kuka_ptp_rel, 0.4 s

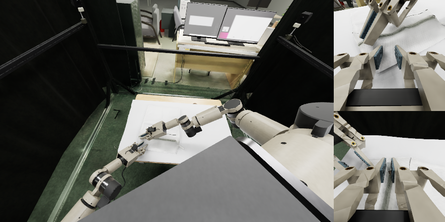R joints 156 -72 -23 75 12 -3 -124, 476 -65 34, 30 73 -62, 92 -38 0, 10. L joints -91 -108 146 -77 7 34 9, 426 -55 20, 39 -73 -57, -88 -47 0, 25. Base. Head -27 52. Camera 117 -24 743, 54 -32 -78, -46 -89 5

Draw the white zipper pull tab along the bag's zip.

R: PTP_REL {A1 2.41, A2 -6.77, A3 -3.07, A4 -7.78, A5 3.82, A6 2.79, A7 1.48}
R: GRIP(0.0)
L: PTP_REL {A1 -0.52, A2 1.00, A3 1.22, A4 -0.05, A5 0.60, A6 -0.71, A7 -2.04}
L: GRIP(23.8)
SET_base({forward 0.1, left 0.2, turn_left 0.05})
